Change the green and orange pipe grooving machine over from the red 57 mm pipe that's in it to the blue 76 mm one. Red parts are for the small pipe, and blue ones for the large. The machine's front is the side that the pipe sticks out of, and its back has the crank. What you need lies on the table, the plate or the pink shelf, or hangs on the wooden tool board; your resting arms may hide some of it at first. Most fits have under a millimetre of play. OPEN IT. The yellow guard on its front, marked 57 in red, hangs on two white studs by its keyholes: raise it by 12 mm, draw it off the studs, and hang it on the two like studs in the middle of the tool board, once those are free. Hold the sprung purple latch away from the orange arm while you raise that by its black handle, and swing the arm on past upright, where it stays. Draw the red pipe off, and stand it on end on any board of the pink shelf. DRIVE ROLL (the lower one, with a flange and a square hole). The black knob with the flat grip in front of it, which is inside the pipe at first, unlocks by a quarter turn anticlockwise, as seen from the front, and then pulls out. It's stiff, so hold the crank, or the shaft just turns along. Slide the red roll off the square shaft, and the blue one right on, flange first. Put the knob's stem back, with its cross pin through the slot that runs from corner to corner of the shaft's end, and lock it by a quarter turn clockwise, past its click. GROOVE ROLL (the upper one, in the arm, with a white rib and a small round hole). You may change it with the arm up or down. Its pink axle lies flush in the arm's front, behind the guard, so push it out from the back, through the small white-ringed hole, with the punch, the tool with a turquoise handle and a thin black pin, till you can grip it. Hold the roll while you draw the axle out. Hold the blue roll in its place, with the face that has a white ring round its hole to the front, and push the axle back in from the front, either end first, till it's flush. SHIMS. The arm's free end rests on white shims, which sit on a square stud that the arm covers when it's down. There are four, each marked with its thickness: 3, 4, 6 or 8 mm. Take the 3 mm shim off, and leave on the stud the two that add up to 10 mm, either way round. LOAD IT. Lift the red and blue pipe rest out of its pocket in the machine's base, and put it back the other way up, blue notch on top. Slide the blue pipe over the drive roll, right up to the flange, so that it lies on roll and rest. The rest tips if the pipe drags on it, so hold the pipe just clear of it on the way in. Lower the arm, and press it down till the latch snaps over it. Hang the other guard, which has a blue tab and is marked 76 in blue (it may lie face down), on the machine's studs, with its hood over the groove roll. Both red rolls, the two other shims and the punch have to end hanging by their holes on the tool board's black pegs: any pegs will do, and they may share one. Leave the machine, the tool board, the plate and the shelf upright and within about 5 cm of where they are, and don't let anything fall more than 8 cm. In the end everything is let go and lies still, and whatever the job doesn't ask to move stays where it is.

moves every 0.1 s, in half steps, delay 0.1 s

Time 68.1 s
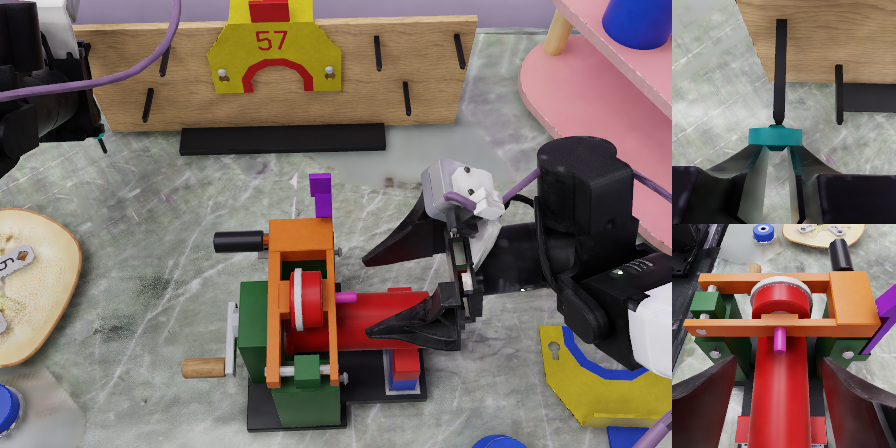C559 R505633311401516496496501600068 L427644375497560580600500504016

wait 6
L501500504
L502502509
L500502513
L499504514
L499504511
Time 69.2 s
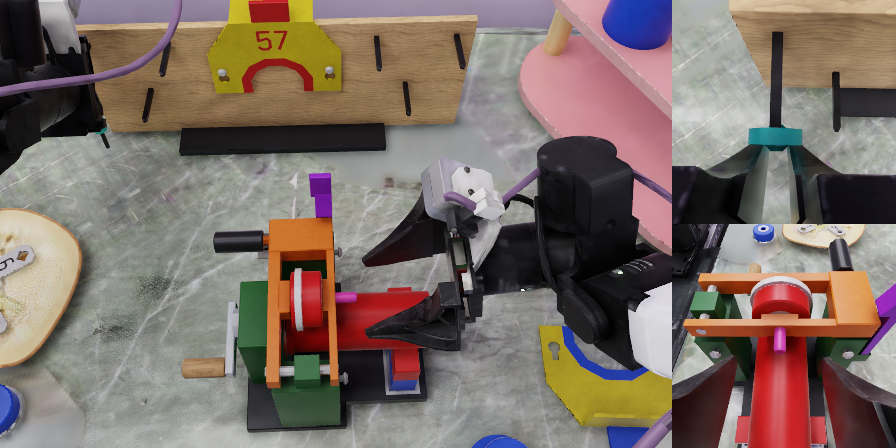C559 R505633311401516496496501600068 L427643377498560580600499503016

L497504513
L497504513
L498504510
L496504511
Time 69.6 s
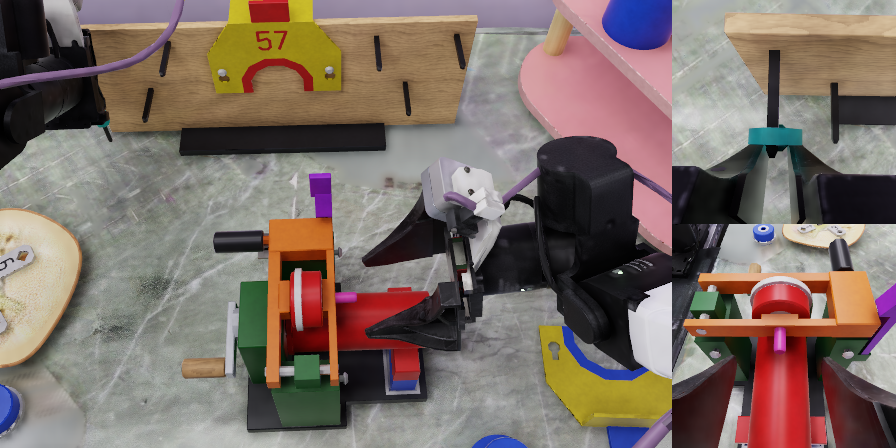C559 R505633311401516496496501600068 L427643380498559580600499503016

L496506511
L495506509
L495508509
L495508509
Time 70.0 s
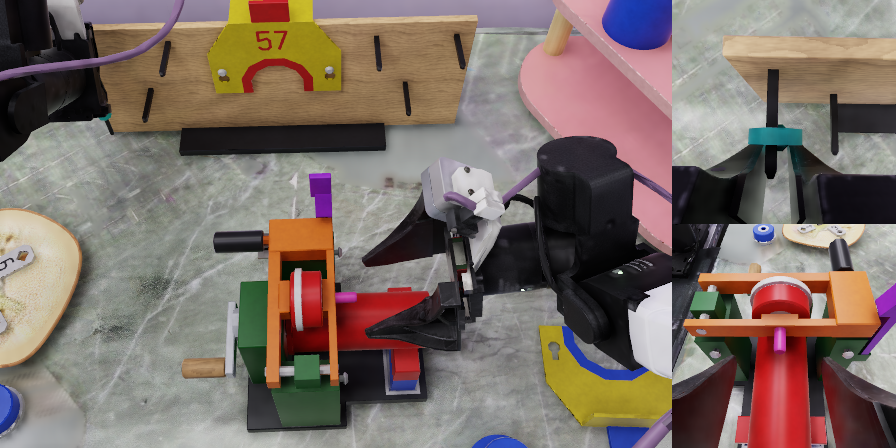C559 R505633311401516496496501600068 L427644382498559581600499503016

L496504511
L497504505
L496504498
L496504495
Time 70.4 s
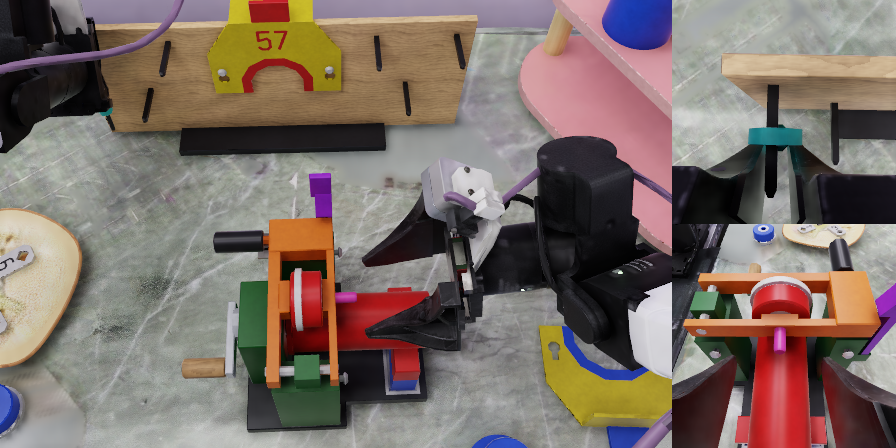C559 R505633311401516496496501600068 L427644384498559580600499503016

L496504495
L496504495
L496504495
L497502497
hold
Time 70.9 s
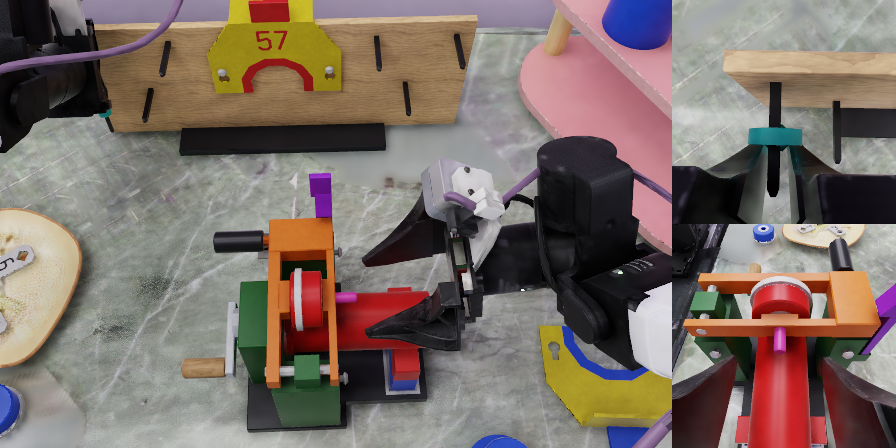C559 R505633311401516496496501600068 L427644384498560580600499503016

hold
hold
L502500499498498501540
L502500499498498501540
L500500500500498500540
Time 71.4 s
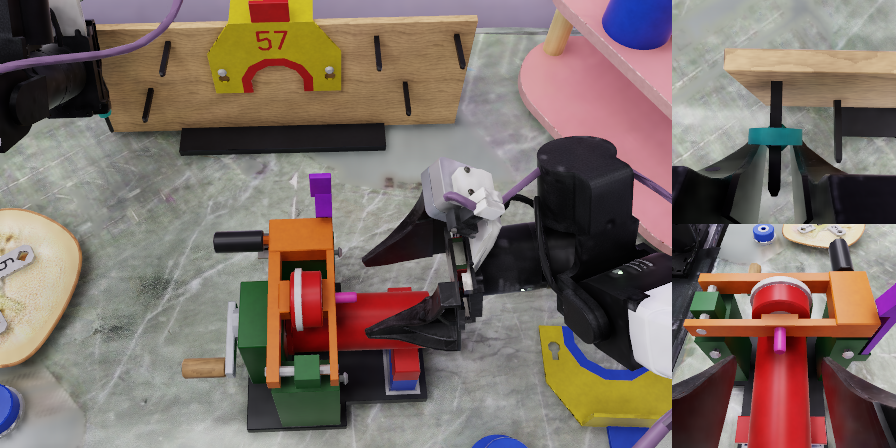C559 R505633311401516496496501600068 L427644384498560580600499503036

L500500500500500500534
L500500500500500500530
L500500500500500500518
hold
